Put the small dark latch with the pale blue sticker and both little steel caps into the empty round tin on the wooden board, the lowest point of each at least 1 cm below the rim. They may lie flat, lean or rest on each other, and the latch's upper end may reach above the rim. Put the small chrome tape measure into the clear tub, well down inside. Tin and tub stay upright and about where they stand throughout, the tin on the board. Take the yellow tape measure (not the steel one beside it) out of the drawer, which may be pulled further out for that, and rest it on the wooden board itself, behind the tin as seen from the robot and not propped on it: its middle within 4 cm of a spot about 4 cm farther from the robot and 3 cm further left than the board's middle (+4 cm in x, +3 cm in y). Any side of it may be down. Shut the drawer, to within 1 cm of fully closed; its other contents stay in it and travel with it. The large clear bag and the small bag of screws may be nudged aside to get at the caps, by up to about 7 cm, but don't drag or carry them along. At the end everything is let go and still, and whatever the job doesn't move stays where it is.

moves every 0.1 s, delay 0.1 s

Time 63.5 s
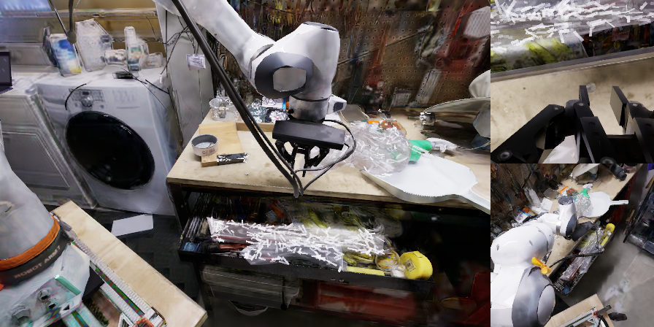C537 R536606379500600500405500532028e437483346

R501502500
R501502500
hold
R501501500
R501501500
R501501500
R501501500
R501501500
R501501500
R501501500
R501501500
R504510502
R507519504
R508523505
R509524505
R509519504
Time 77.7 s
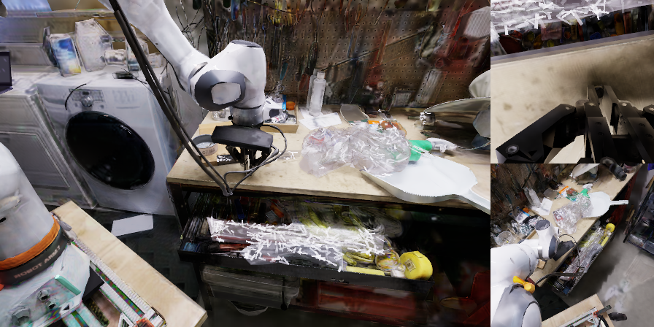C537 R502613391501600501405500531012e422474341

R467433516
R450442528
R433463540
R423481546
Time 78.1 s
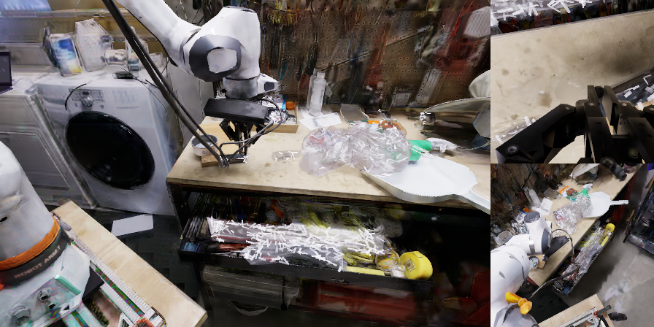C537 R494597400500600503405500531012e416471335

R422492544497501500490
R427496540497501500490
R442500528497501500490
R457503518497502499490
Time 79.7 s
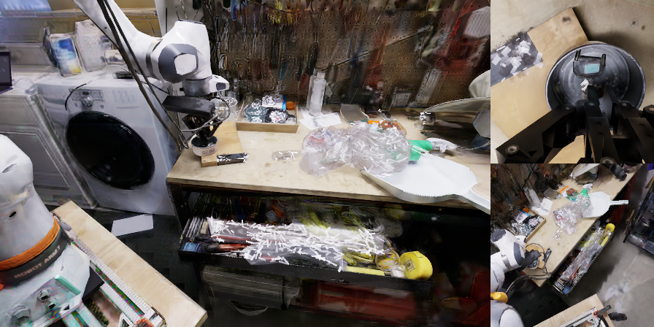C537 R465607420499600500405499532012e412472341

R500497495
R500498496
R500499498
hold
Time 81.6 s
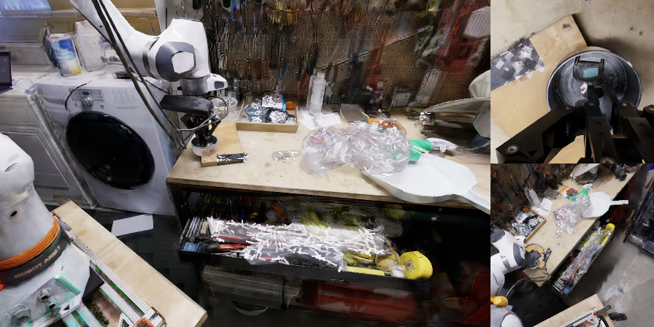C537 R465606418500600500405500532012e411471340

R501501501500500500512
hold
R501486501
R501471501
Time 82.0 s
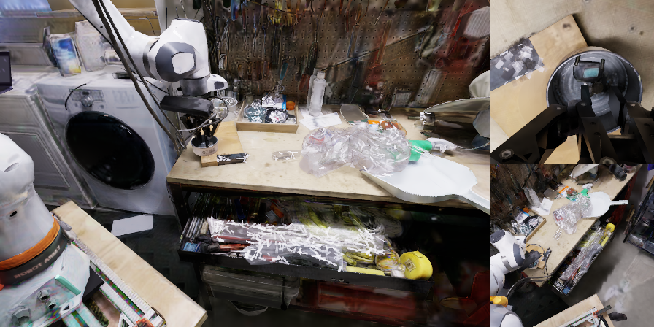C537 R465606418500600500405500532025e411471339

R507459494
R512450485
R525457470500508500507
R537469458500516500507
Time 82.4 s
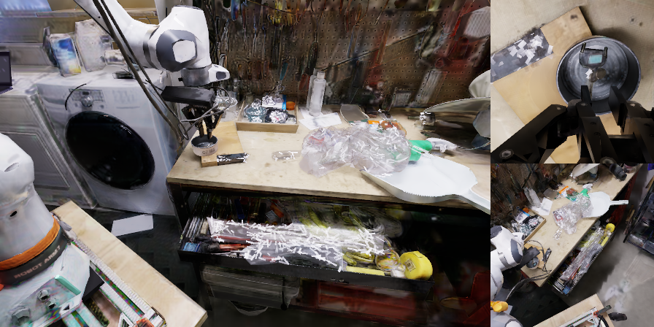C537 R469597419502600501406501533025e410470335

R549481446500522499507
R555490439500524499500
R556494437500525500500
R557495439501524499500
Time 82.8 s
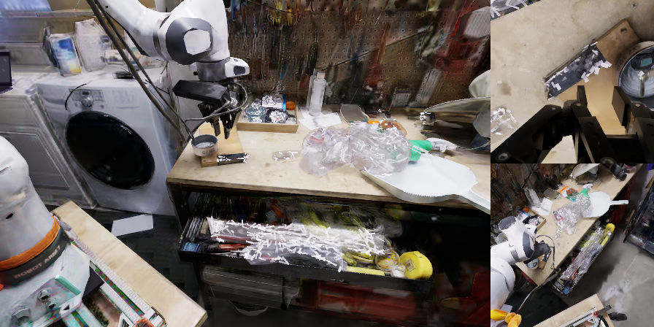C537 R487593404504600502416502554032e411469330

R558495442501524499500
R561495445501524498500
R563496447501525498500
R566498449501525498500
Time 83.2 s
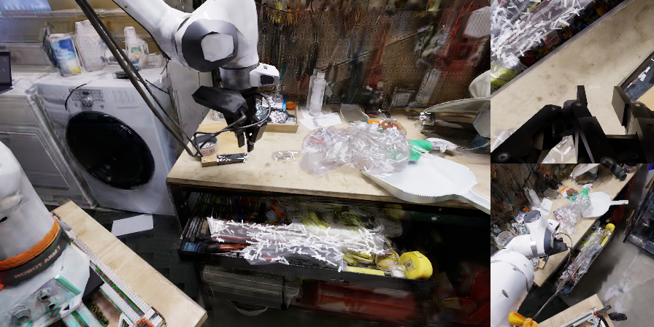C537 R506592385506600502432503573032e414470328

R567500450501525498500
R567501451502525498500
R568501452503525498500
R569501452503525498500
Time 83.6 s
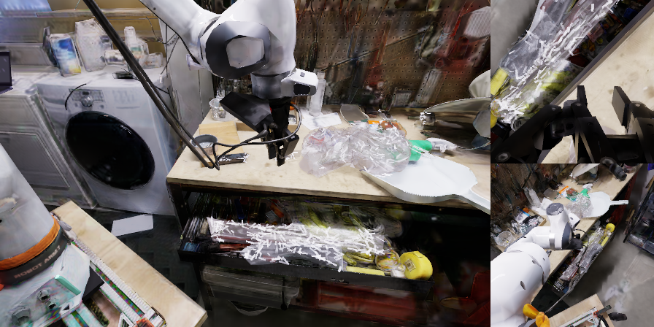C537 R525591369510599500453505588032e420472331

R570503452503526498500
R570506452503528498500
R568515454503529498500
R566524456503530498500
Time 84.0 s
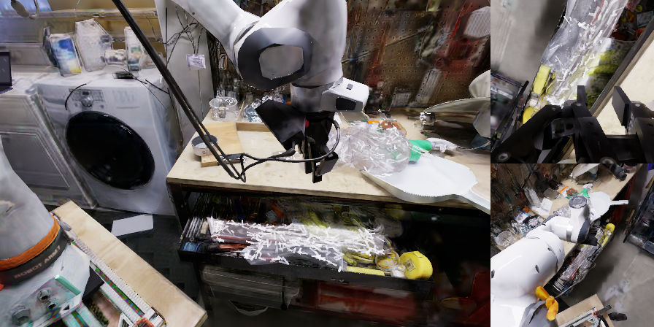C537 R544591353514599500478503598032e430476335

R563539461503524498500
R560552464502517498500
R553566471502512498500
R546576477502509498500
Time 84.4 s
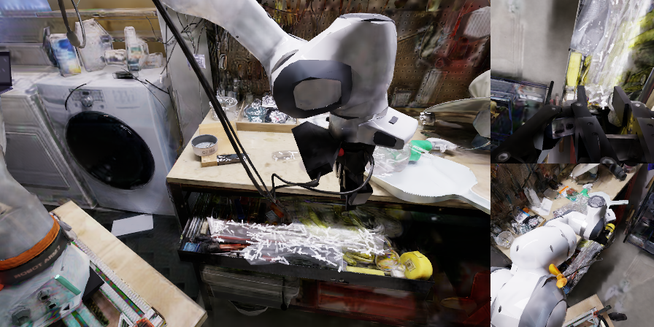C537 R560603341516599497500503600032e443486341

R539582484503508497500
R535585487503507497500
R531579490504506497500
R529572491504506497500
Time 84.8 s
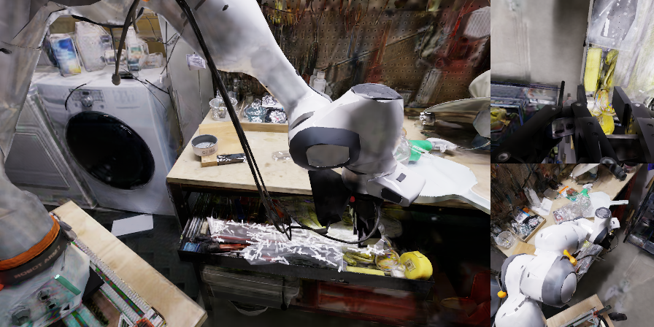C537 R568627336518598495509503600032e457500344

R525555493504504497500
R522541495504503497500
R518523499504502498500
R514510501504501498500
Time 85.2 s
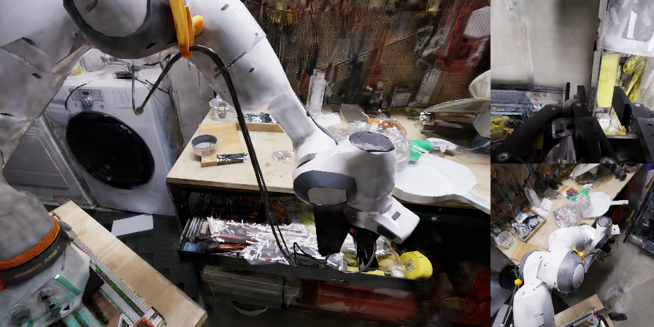C537 R572643333520598495513503599032e465511345

R511501503505500499500
R508498503505500499500
R506498502505500499500
R504499501504500500500
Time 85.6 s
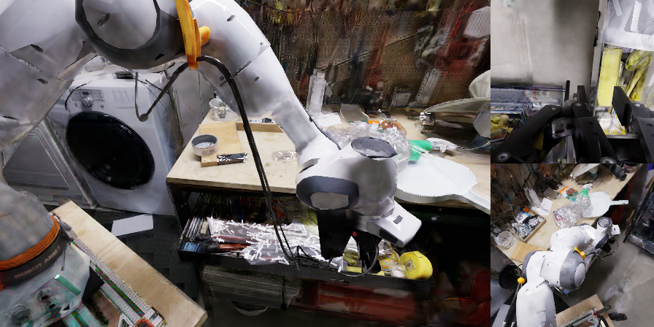C537 R574644334521598496514502599032e466514345

R502500501503500500500
hold
hold
R499501502
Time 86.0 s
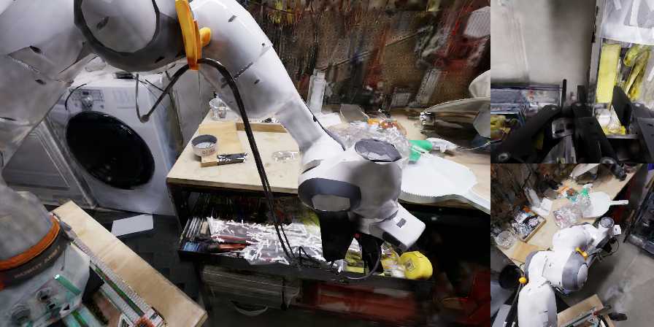C537 R575643333521598498514499599032e466514343

hold
hold
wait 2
R501512501
R503523502
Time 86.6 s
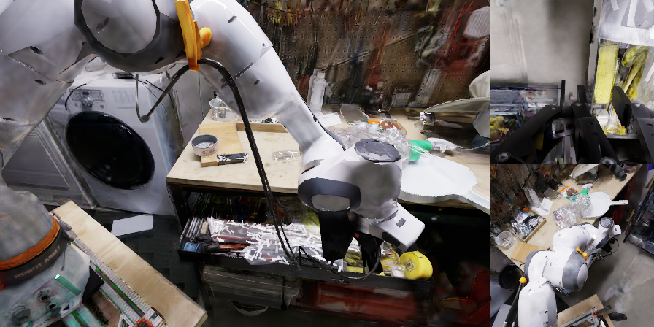C537 R575644334521598498514499599032e467515343

R505531502
R507534501
R509532499
R511529498
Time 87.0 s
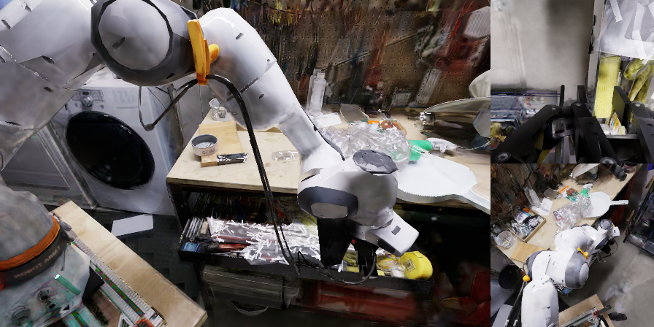C537 R575653335519598499513499599032e469520344

R511519498
R510510499
R507503487
R504499476
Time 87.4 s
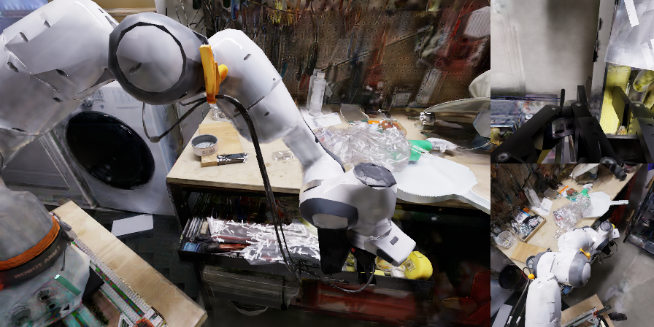C537 R576658334518598498513499599032e471524343

R501499463
R498499454
R500500500500500500500
hold
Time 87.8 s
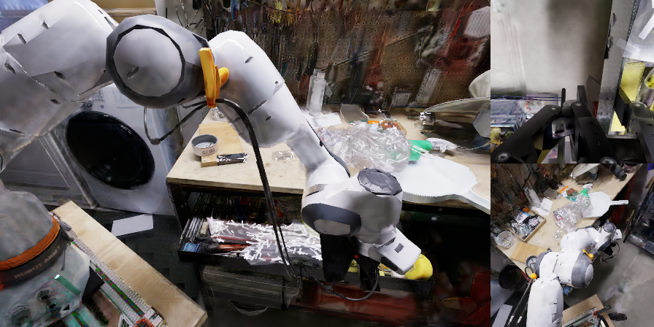C537 R576658331518598501513497599032e472525341

hold
hold
R499499495
R498499489
R496499478
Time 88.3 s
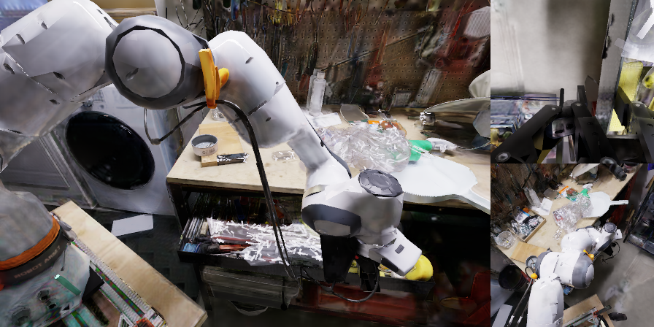C537 R576658331518598501513497599032e472525340

R494499467
R492499454
R490499439498501499500
R487499427497501499500
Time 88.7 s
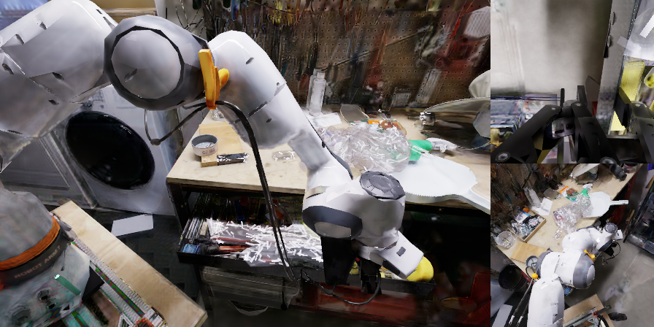C537 R576658328518598501513496599032e472524338

R485498419496502498500
R486498422496502498500
R487498429496502497500
R489497447496501497500
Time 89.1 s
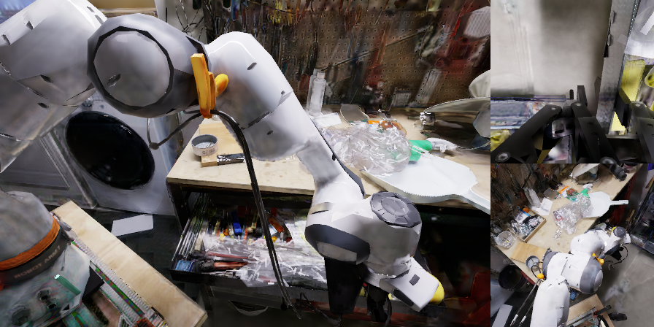C537 R574658312518598500514497599032e473523332

R491497466497501497500
R495492491498500497500
R498487511498500498500
R501472517
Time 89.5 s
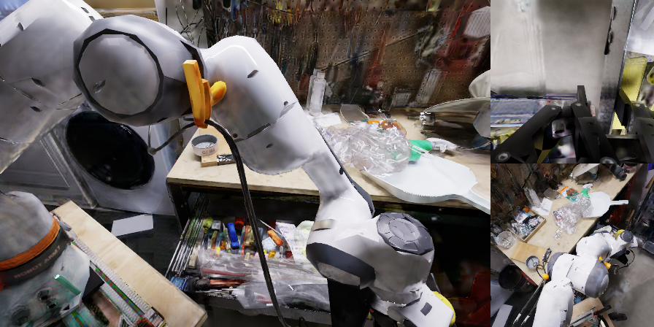C537 R574658305519598499514499599032e473523329

R503457516
R509451512496500497500
R511450508495499497500
R521463510488496494540
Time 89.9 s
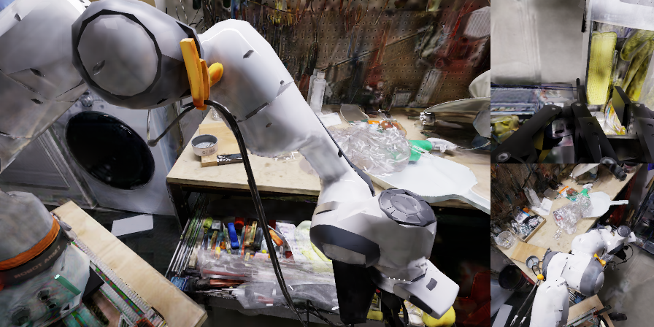C537 R580648311523597497512500599032e472520334

R531477513481493490540
R542489517476491487540
R553498520473489483540
R552510514476491485533
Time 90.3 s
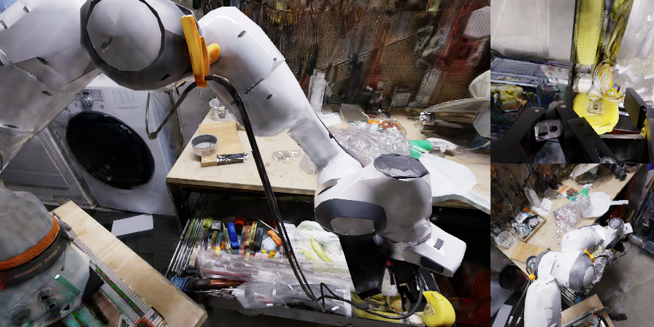C537 R589640317533593484505516599064e470522342

R549518505481493487524
R540522494487495491514
R534521486492497493500
R525513485495499495500
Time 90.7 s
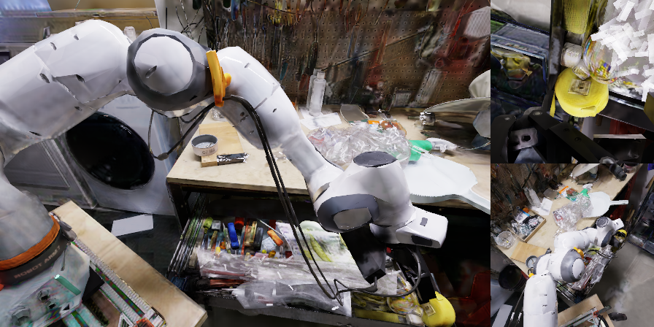C537 R599647320542587474500529596087e471535349

R518506487497500496500
R513500490497500497500
R510496493498500497500
R508496494
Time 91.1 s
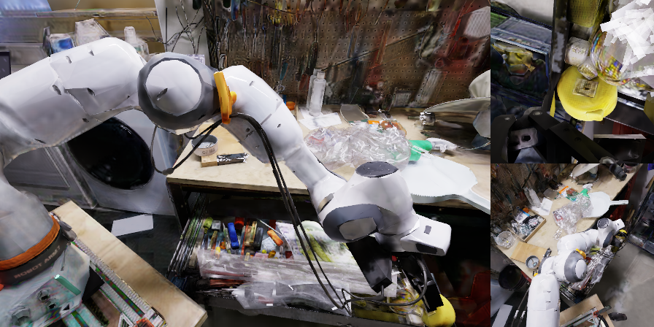C537 R602649318543586472501530595087e473541347

R505498494
R503499495
R502500497
hold
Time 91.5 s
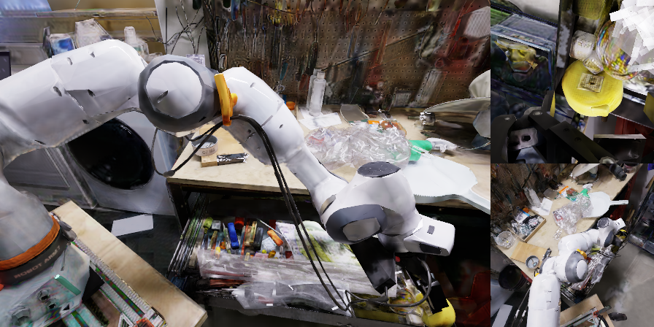C537 R603648317544585471501531595087e473541347

hold
hold
hold
hold
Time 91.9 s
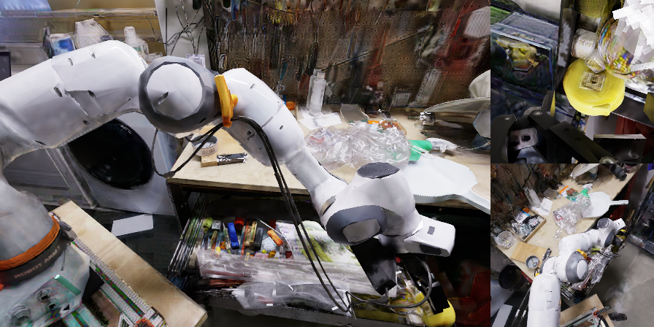C537 R604648317545585471501531595087e473542346

R505507499
R511513497
R516520495
R519526493
R515529492
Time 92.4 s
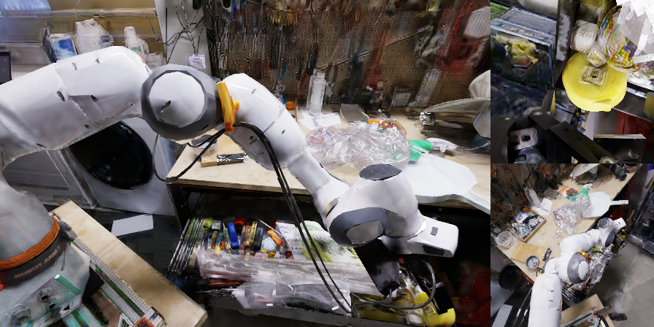C537 R607650316546584471502531595087e474546344

R513526494
R511520496
R510514498
R508508499
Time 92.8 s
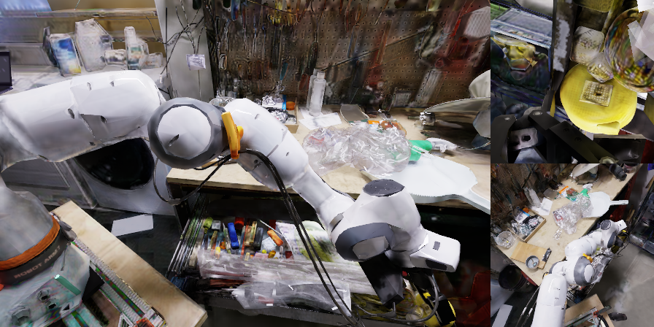C537 R610657314546584471502531595087e475555340

R505503500
R503501499
hold
hold
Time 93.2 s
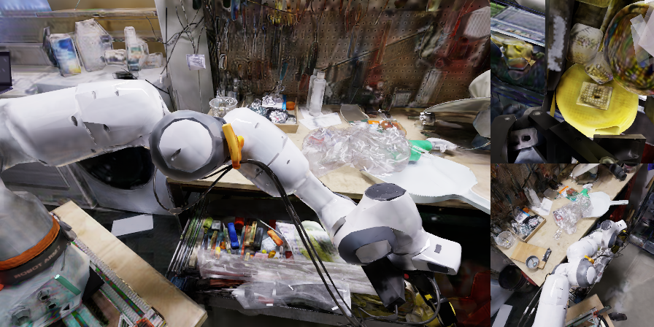C537 R611659315547584472501531595087e476558338

hold
R500499498
hold
hold
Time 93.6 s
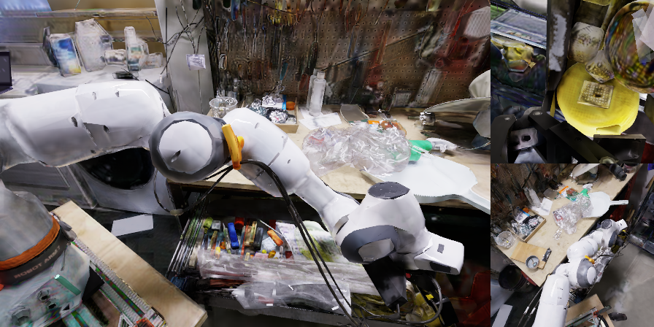C537 R611658314545585472501531595087e476558337

hold
hold
hold
hold
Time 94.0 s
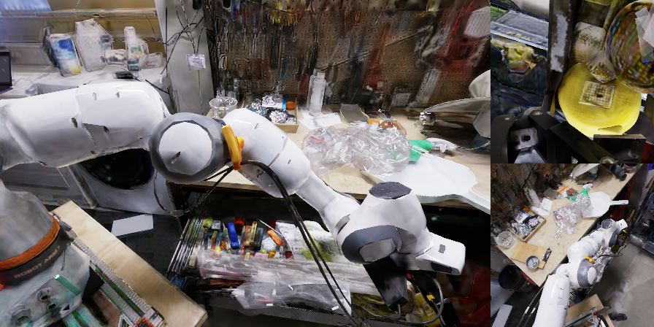C537 R611659314545585471501531595087e476559337

hold
hold
R500499501500500500460
R500499501500500500460
R500499501500500500460
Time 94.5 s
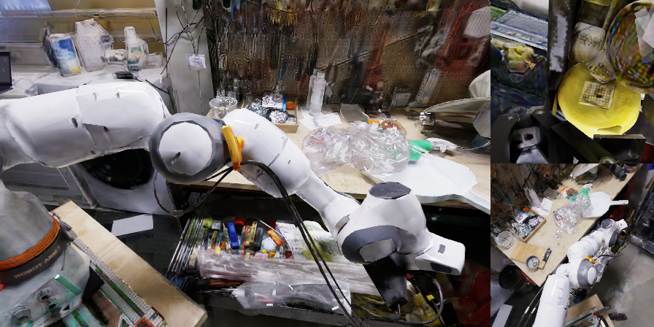C537 R611658314545585471501531595077e476559337

R499499501500500500460
R500495501500500500460
R501491502500500500460
R502489505500502499490
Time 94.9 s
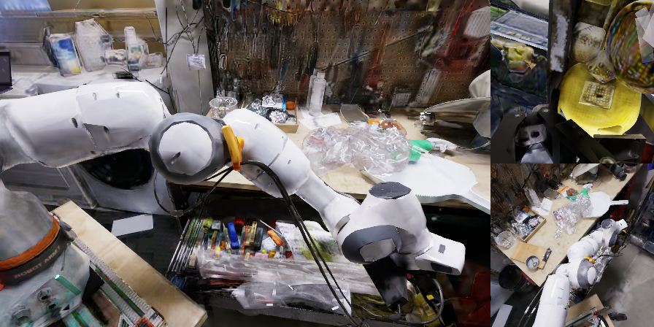C537 R611658314545585471501531595077e476559337

R502486509500503498490
R502484511499504498490
R501482512499504498490
R501479510499503499490
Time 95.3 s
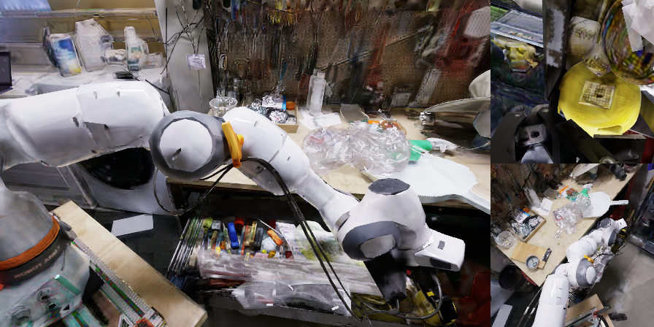C537 R612657316545584470505532595077e475558339

R501476507
R500470503
R500465501
R499460500
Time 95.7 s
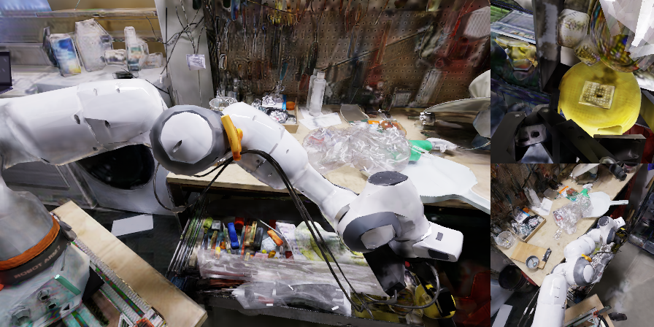C537 R612654318545584469506532595077e475556340

R499456499
R499462498
R497470498
R495480498
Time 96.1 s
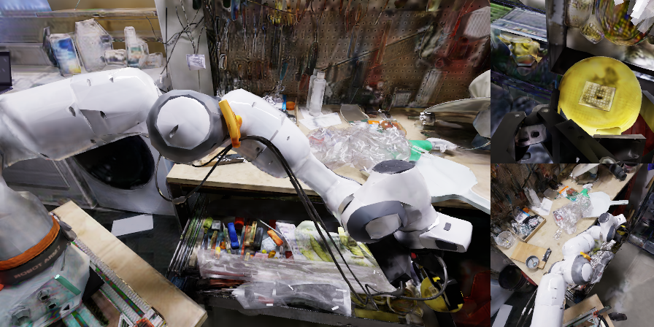C537 R614647318546583469507531595077e475552342

R493488499
R492492500
R492493500
R492494499
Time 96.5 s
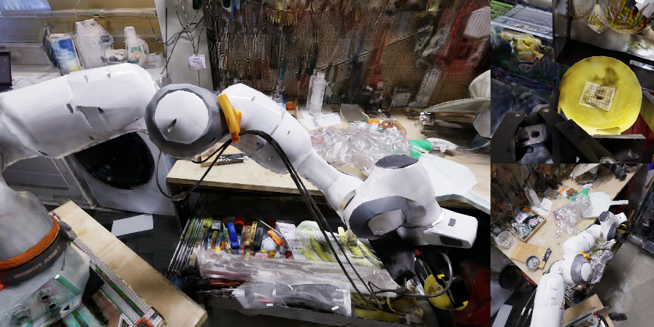C537 R614643319546583469507532595077e475550342

R491498496
R491503492
R493507491
R496507493
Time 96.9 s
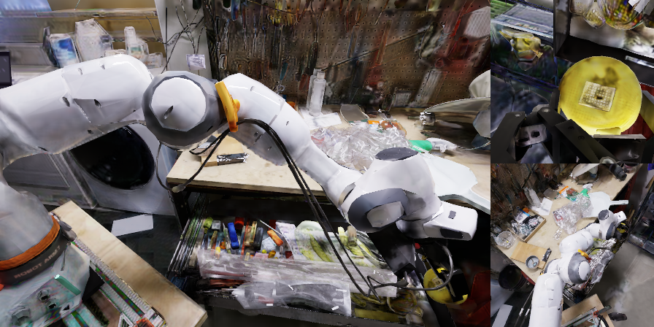C537 R612641319545583468506532594077e474547344

R499505497
R501502501
R503501503
R503500503
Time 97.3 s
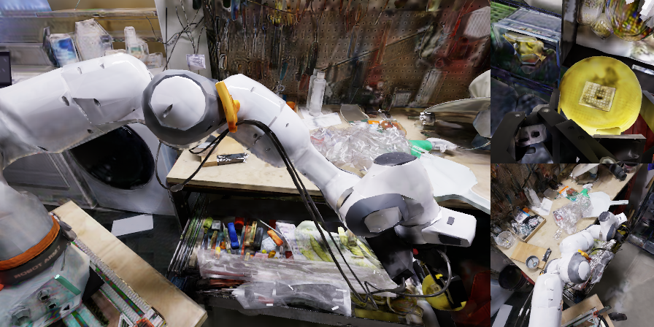C537 R612643317545583468507533594077e474546344

R503501503
R503501502
R503501502
R503500501
R503500501
R503500500
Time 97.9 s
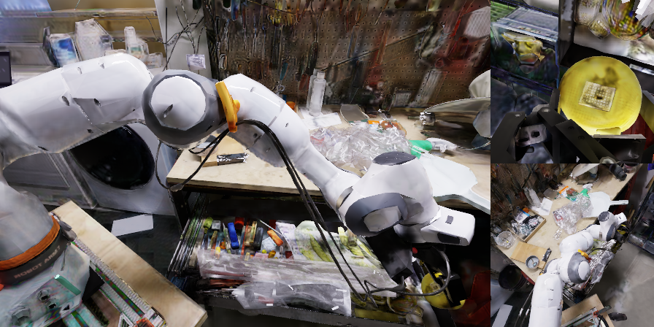C537 R612643318545583468506532594077e474546344

R502501500
R501501499
R501502498
R501502498
R501502499
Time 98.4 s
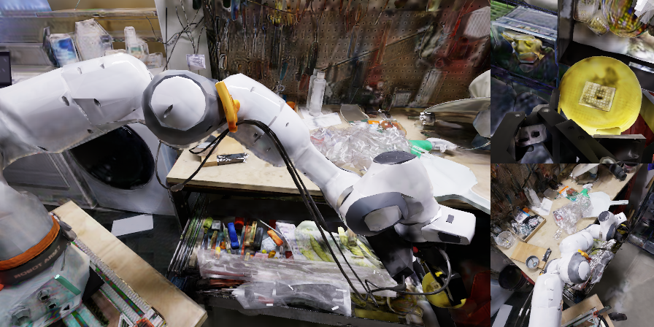C537 R612642318545583469506532594077e474546344

hold
hold
hold
hold
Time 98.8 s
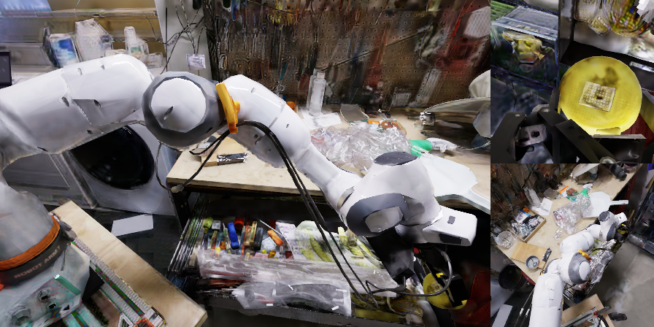C537 R612643318545583469506532595077e475547344

hold
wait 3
R492487503500498500490
R485474507500496500490
R473452514500492500490
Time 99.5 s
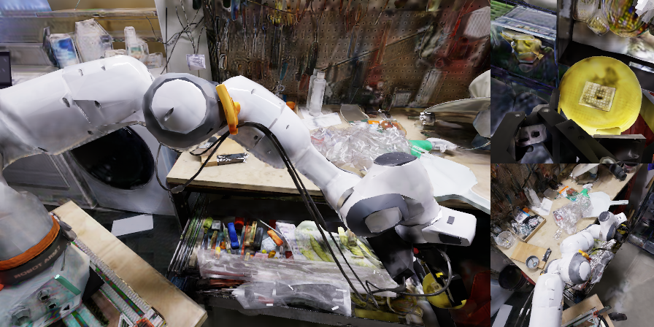C537 R613642318546583469506532595077e474544344

R460433520501488501490
R447422526501486502490
R436418530502485504490
R427420533502485504490
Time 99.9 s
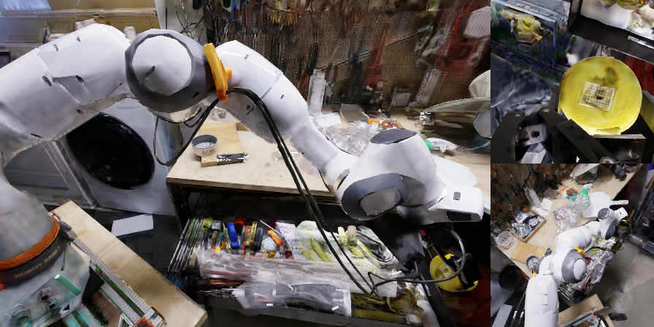C537 R610621322552581474496533594077e469527347

R422425535502484505490
R417432539501484505490
R414438543501483504490
R411449549500482504490
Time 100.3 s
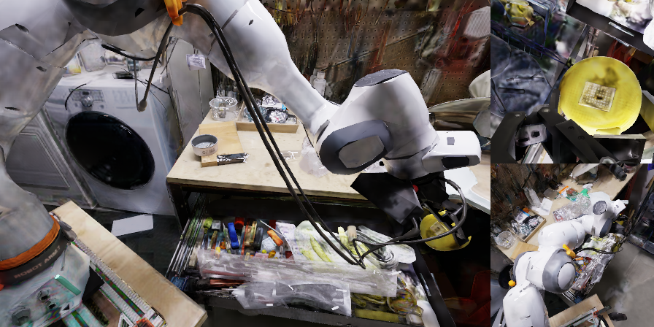C537 R597598331554582481483532593077e456503349

R408458554500480503490
R406472560500477503490
R405482564500475503490
R406492566500475503490
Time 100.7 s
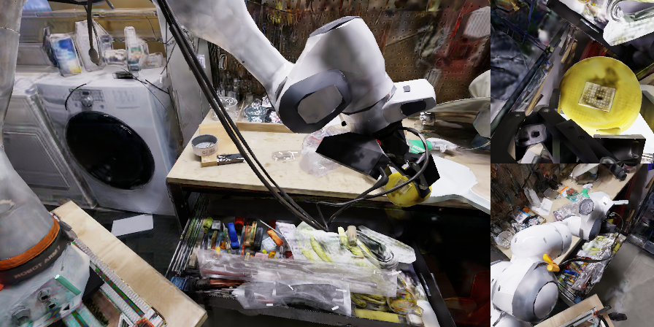C537 R579585346556582490466534588077e440486347

R407498567501476503490
R409502568501476503490
R410504569502477502490
R412504569503478502490
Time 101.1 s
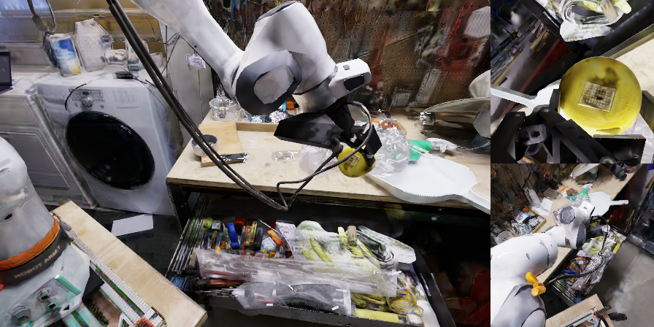C537 R559583365556583500447536577077e427477343

R412505570504479503490
R412506571504479503490
R412507571505479504490
R412508571505479504490
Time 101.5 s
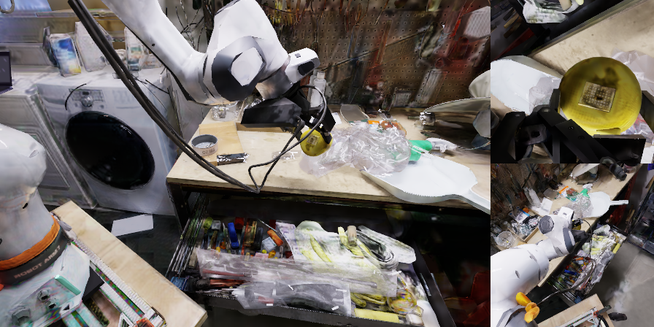C537 R541581384556582509434538565077e419472336

R412508571505479505490
R412507570504479505490
R412506571503478505490
R412505570502478505490
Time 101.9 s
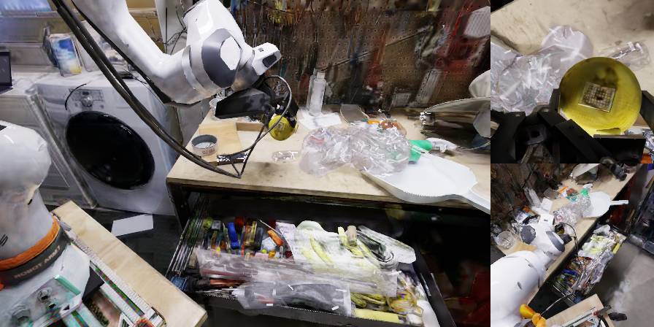C537 R522581404552582522422536552077e416470330

R412505569501478505490
R412505567500479505490
R412506565499478504490
R414506563499478504490
